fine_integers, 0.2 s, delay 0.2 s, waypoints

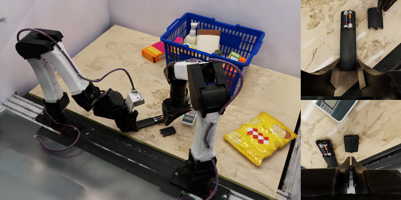R 178 -96 54, 1 -2 -100, -64 -77 1, 6. L 133 28 19, 63 -52 -57, -64 -77 -1, 38. Camera -598 -443 950, 65 35 -68, 48 -88 0
17831,-9612,5416,29390,-10665,187,644,13334,2772,1899,23896,-8666,12482,3838

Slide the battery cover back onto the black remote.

17562,-9889,4652,29318,-10587,-21,560,13356,2739,1911,23993,-8717,12381,0
